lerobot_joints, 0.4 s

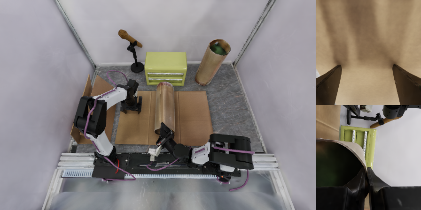R joints 82 101 21 76 38 -93, 178 30 134, 71 70 -6, -2 11 99, 4. L joints -15 103 65 -44 -6 -16, 305 233 24, 17 6 -98, 4 -100 -5, 78. Camera -98 6 853, 49 7 -87, 8 -100 -3
{"right_j1.pos": 81.9, "right_j2.pos": 100.5, "right_j3.pos": 20.6, "right_j4.pos": 75.9, "right_j5.pos": 38.0, "right_j6.pos": -93.4, "right_grip.pos": 5, "left_j1.pos": -14.8, "left_j2.pos": 102.6, "left_j3.pos": 65.2, "left_j4.pos": -43.8, "left_j5.pos": -6.0, "left_j6.pos": -16.1, "left_grip.pos": 93}

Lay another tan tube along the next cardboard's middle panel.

{"right_j1.pos": 83.8, "right_j2.pos": 107.7, "right_j3.pos": 17.3, "right_j4.pos": 86.7, "right_j5.pos": 39.1, "right_j6.pos": -98.3, "right_grip.pos": 0, "left_j1.pos": -16.3, "left_j2.pos": 103.6, "left_j3.pos": 65.0, "left_j4.pos": -41.9, "left_j5.pos": -4.0, "left_j6.pos": -17.9, "left_grip.pos": 94}
